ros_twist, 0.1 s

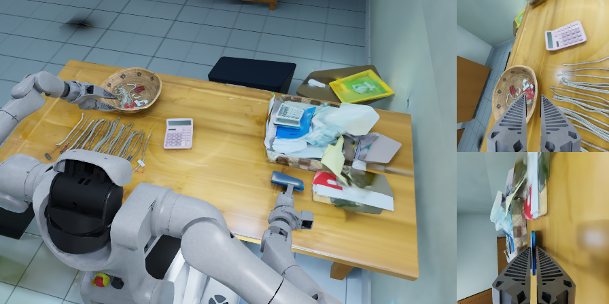R 422 -388 41, 88 -5 -47, -47 2 -88, 11. L 597 386 129, 58 -28 -77, -82 -22 -53, 35. Camera -274 -334 1150, 58 15 -80, 25 -97 -1

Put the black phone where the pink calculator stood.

right_twist: {linear: {x: -0.006, y: -0.003, z: -0.003}, angular: {x: 0.02, y: 0.00, z: -0.04}}
right_gripper: {position: 0.026}
left_twist: {linear: {x: 0.000, y: 0.000, z: 0.000}, angular: {x: 0.00, y: 0.00, z: 0.00}}
left_gripper: {position: 0.036}
